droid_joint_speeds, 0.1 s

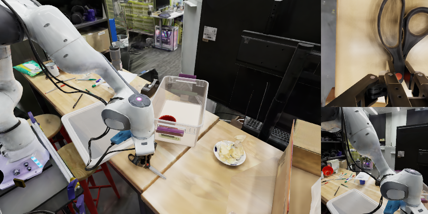R joints -35 19 -16 -132 13 152 21, 326 -414 14, 1 0 -100, 99 13 1, 18. Camera 22 -794 699, 57 55 -62, 69 -72 0

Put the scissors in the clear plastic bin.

[0.04, -0.56, -0.19, -0.07, -0.36, -0.46, 0.14, 1.00]
